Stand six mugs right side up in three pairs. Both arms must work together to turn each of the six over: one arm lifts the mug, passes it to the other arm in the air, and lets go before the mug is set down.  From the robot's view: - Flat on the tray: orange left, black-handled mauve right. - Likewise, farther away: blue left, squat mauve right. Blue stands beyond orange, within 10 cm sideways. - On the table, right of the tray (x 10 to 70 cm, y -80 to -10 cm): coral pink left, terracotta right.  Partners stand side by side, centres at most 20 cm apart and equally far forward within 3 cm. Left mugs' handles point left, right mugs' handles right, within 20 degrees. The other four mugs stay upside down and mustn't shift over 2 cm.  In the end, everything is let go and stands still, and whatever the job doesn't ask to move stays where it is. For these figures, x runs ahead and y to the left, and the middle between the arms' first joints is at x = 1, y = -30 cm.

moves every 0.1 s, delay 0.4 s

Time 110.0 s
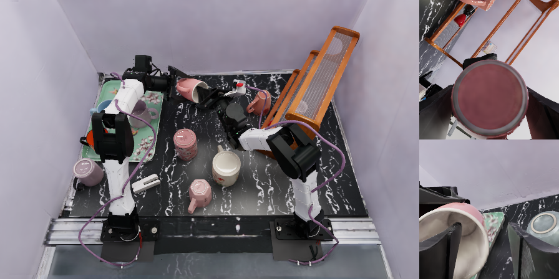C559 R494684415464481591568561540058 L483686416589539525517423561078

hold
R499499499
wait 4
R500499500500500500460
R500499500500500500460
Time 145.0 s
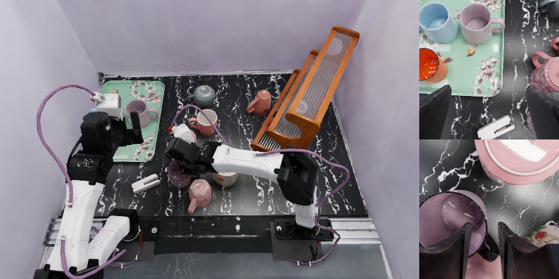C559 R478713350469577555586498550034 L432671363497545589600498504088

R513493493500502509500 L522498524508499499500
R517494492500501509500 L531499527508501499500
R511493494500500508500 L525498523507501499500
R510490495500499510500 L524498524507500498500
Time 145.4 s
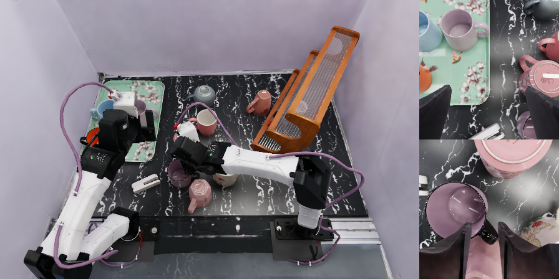C559 R481705348464574557587505549034 L442674368503544590600498498088

R510491496500498510500 L525497525508500498500
R516495495499496510500 L533498527508502498500
R511496496499496508500 L527499523506501498500
R511494498500495508500 L526499523506501498500
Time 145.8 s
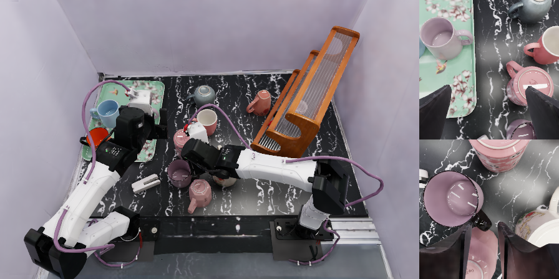C559 R487702345460570559587509549034 L452677373509542590600498491088

R511494498500494506500 L527497524507501497500
R515496496500493505500 L534498527508503497500
R512497497500494504500 L529497522507502497500
R511495498500494503500 L529494523508502497500
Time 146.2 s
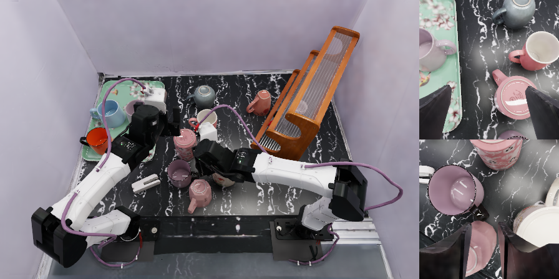C559 R492698344453566559585516551034 L463680378515541590599498485088

R512495498500493501500 L531490525509503497500
R515496498500492499500 L537491528509504496500
R514500497500493498500 L531490525508503497500
R516501496500492495500 L532484526509503496500
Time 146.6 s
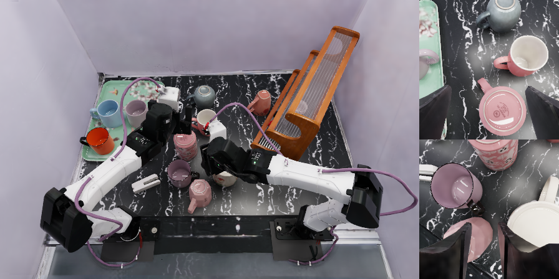C559 R497693343447562558582519554034 L474684383521540590598498478088

R517503496499492493500 L535479527511504495500
R520503497499492491500 L542479530511506495500
R516503498499493492500 L535482526510505496500
R514497498500493493500 L535485525509506497500
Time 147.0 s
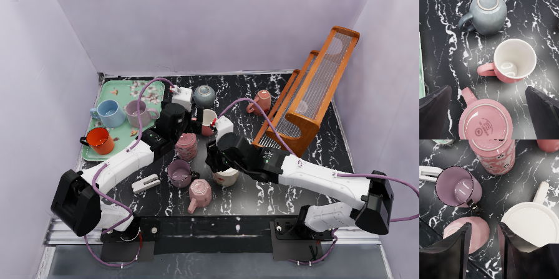C559 R501688343444559558579519558034 L482690387524540588597498474088

R512492499501492493500 L536484526510506496500
R513487501502492493500 L543484529510507496500
R510488501502493495500 L537484525509506496500
R511488501502494495500 L537486524509506497500
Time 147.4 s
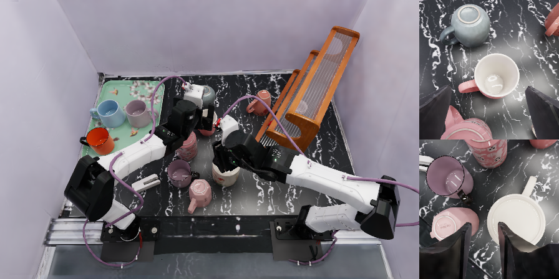C559 R507688342446563556578512562034 L492692393530537588595497469088

R512488501503494495500 L537485525509507497500
R514485502504494494500 L543484529510508496500
R511487502503495496500 L536486524509506497500
R510485502504496498500 L536488523508506497500
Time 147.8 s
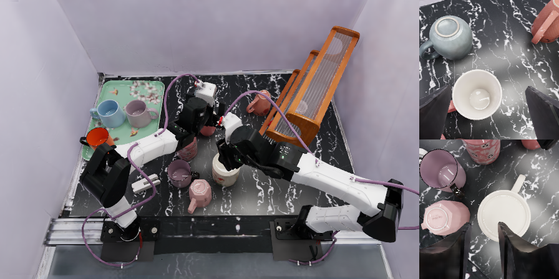C559 R511683343447563556575505566034 L502694398536535586593497463088

R510486504505497499500 L538488523508507497500
R512484505506498499500 L544486527509508496500
R509486506505498500500 L536487523508507496500
R507485507506500501500 L536490521508507497500
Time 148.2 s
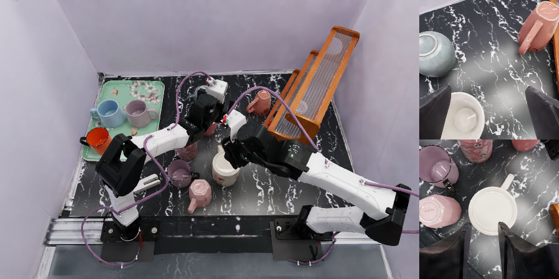C559 R515678344447563558573499568034 L513697403542533585590497457088

R505486508507501502500 L538490522508507497500
R505486508507502503500 L544488527509508497500
R504488508506502503500 L537489522508507497500
R503488510506502505500 L535493520507507498500
